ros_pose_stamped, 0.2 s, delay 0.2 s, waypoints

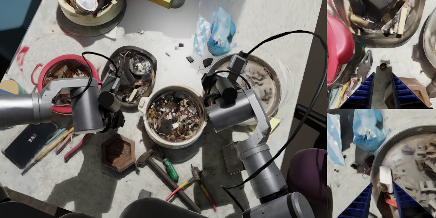R 558 -24 51, 58 20 -79, -3 -96 -27, 44. L 332 245 47, 17 0 -98, 0 -100 0, 35. Camera 141 4 1126, 25 9 -96, 34 -94 0
right_pose: {position: {x: 0.5583, y: -0.0239, z: 0.0507}, orientation: {x: -0.944, y: 0.058, z: -0.300, w: 0.123}}
right_gripper: {position: 0.0439}
left_pose: {position: {x: 0.3324, y: 0.2449, z: 0.0471}, orientation: {x: 0.996, y: 0.000, z: 0.088, w: 0.002}}
left_gripper: {position: 0.0346}

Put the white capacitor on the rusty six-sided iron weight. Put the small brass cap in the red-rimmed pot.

right_pose: {position: {x: 0.5623, y: -0.0262, z: 0.0481}, orientation: {x: -0.944, y: 0.055, z: -0.302, w: 0.118}}
right_gripper: {position: 0.0433}
left_pose: {position: {x: 0.3320, y: 0.2446, z: 0.0387}, orientation: {x: 0.996, y: -0.001, z: 0.087, w: 0.002}}
left_gripper: {position: 0.0345}
